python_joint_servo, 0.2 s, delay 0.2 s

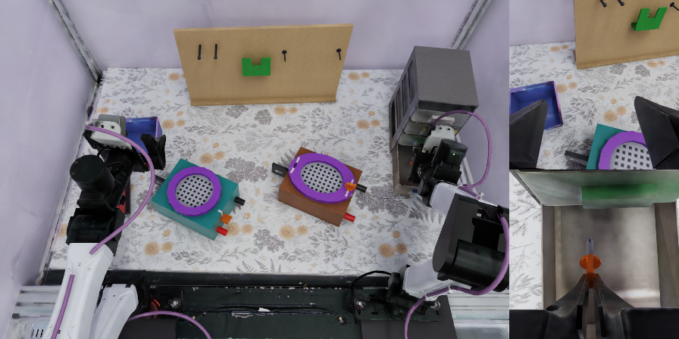R joints -20 85 33 14 -8 -6, 354 -407 64, 79 -12 -60, -16 -99 0, 5. L joints -1 40 33 3 10 -3, 306 276 285, 98 -17 -5, -17 -98 6, 88. Camera -173 12 972, 50 2 -87, 1 -100 -2
right.servo_j([-0.344, 1.485, 0.580, 0.242, -0.139, -0.108])
right.gripper.move(0.005)
left.servo_j([-0.014, 0.691, 0.581, 0.057, 0.167, -0.056])
left.gripper.move(0.088)

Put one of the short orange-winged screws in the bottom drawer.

right.servo_j([-0.339, 1.553, 0.536, 0.401, -0.148, -0.105])
right.gripper.move(0.018)
